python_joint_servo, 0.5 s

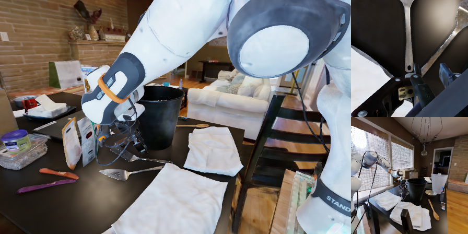R joints 53 52 -47 -95 21 115 128, 594 99 85, -22 -32 -92, 81 -59 1, 32. Camera 155 496 483, 54 -74 -39, -80 -60 3
arm.servo_j([0.931, 0.901, -0.813, -1.657, 0.369, 2.002, 2.237])
arm.gripper.move(0.032)

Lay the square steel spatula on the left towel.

arm.servo_j([0.822, 1.043, -0.824, -1.425, 0.466, 1.810, 2.610])
